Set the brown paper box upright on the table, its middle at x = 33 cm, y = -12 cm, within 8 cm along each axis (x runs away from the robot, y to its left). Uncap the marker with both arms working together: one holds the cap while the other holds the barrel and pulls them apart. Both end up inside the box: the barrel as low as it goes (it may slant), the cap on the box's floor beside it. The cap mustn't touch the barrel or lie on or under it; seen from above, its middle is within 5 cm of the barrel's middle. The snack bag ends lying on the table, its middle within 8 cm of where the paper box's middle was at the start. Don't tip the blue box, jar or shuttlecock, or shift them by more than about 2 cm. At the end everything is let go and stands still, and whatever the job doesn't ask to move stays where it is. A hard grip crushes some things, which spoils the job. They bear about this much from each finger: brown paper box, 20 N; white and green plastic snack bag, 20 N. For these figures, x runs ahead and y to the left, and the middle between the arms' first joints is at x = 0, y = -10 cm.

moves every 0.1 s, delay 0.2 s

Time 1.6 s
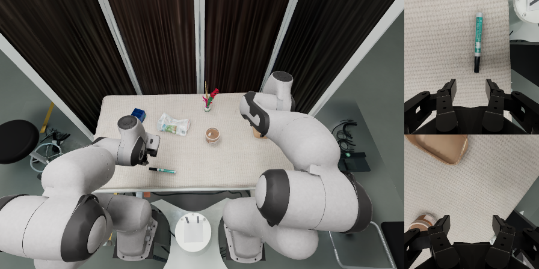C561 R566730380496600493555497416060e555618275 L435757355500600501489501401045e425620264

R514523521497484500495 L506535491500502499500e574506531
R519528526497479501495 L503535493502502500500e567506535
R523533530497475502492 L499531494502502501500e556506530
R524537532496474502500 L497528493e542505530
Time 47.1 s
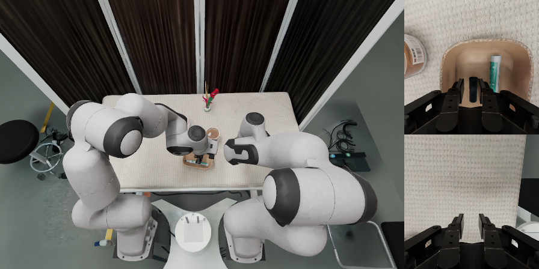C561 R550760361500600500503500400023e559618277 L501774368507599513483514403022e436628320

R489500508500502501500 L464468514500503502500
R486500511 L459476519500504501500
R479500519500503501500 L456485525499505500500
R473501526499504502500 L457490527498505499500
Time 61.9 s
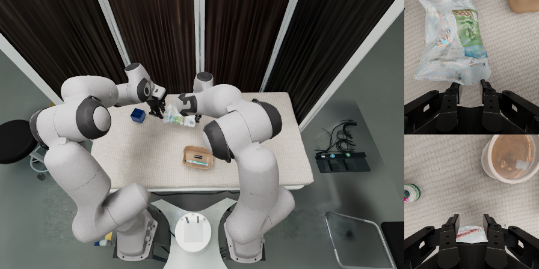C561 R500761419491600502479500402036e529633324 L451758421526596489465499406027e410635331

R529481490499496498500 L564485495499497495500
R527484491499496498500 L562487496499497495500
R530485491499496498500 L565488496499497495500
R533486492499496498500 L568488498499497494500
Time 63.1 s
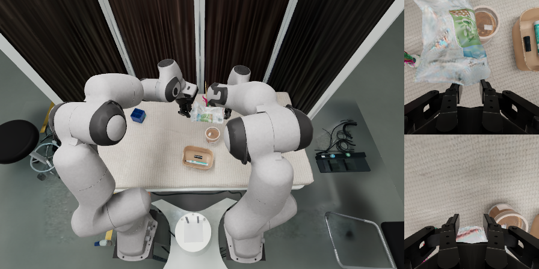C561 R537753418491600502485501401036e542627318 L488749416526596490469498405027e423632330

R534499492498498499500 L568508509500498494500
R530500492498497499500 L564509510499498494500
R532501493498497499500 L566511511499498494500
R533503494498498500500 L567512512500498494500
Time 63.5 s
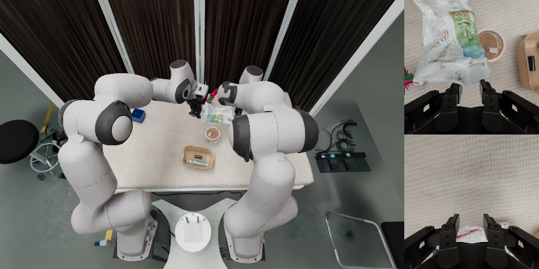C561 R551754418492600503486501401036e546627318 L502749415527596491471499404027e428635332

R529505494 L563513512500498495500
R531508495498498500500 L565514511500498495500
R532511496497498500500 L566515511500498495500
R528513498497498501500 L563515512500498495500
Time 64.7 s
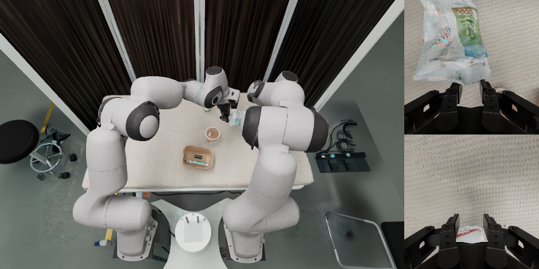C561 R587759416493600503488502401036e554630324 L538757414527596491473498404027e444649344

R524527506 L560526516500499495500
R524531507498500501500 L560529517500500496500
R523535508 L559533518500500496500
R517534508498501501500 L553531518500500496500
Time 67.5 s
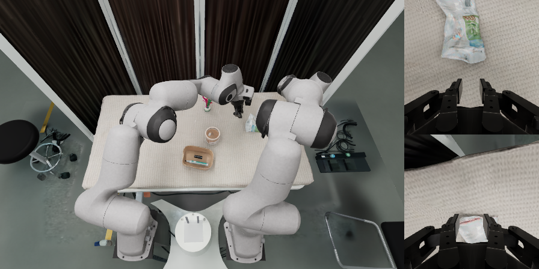C561 R621762420490599505484504401036e567639334 L555760422528596493471502404027e455663349

R504503493496500498500 L501504498498501497500
R503503496497501499500 L502503500499501497500
R502502498 L503502501
R502502500 L504502502
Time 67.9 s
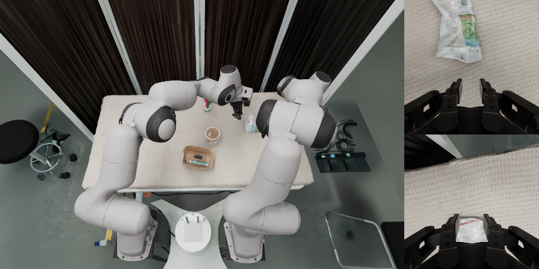C561 R622762418491600502485501401036e567639334 L554762421530595490470499405027e454663350

R501501501 L504502501
R500501502 L503502501
R500500503 L502501501
R501500503
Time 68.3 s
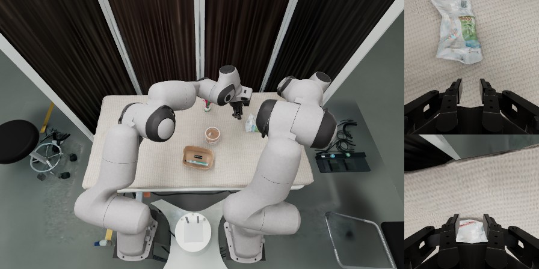C561 R622763417492600501485500401036e567639334 L555762421531595490470500405027e454663350

R501499503
R501500502
R501500502
hold
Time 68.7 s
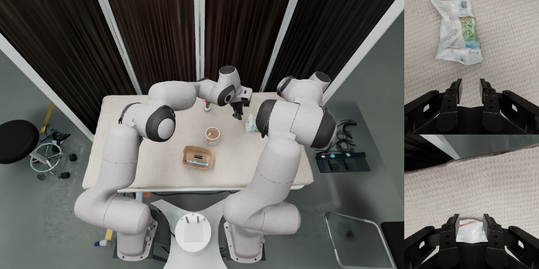C561 R622763417492600501485500401036e567640334 L555762421531594490470500405027e454663350

hold
hold
hold
hold
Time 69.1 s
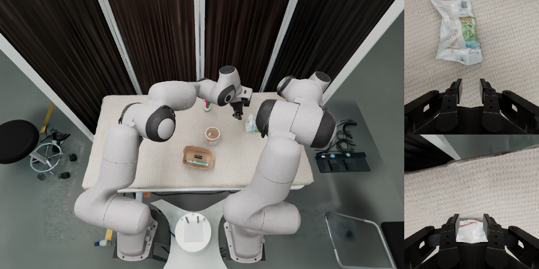C561 R623763418492600501485500401036e567640334 L555762421531594490470500405027e454663350

hold
hold
hold
hold
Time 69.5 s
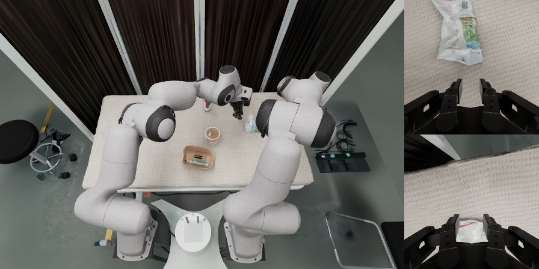C561 R623763418492600501485500401036e567640334 L555762422532594490470500405027e454663350

hold
hold
hold
hold
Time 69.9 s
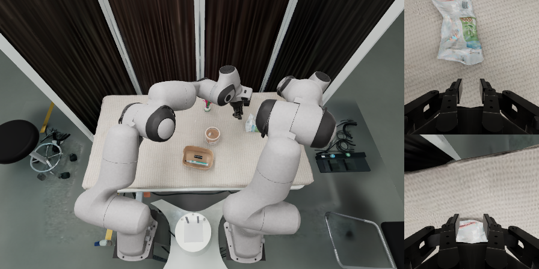C561 R623763418492600501485500401036e567640334 L555762422532594490470500405027e454663350

hold
hold
hold
hold
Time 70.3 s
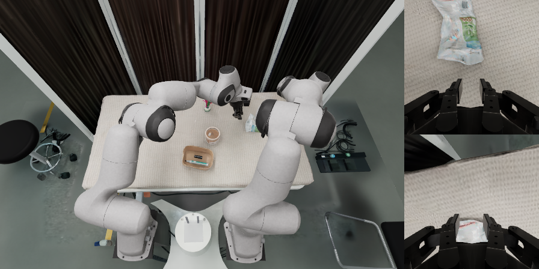C561 R622763418492600501485500401036e567640334 L555762422532594490470500405027e454663350

done
